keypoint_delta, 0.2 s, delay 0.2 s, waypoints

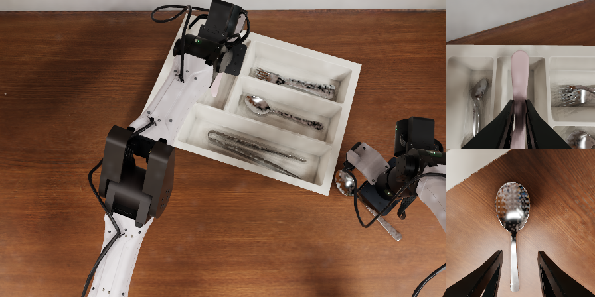R 325 855 217, -5 99 10, 73 -3 68, 41. L 24 822 528, 18 82 55, 95 0 -31, 14. Camera 903, 2 94 34, 100 -2 0

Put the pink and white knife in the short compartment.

R500536495494500487502504491 L498549493485502501513502492
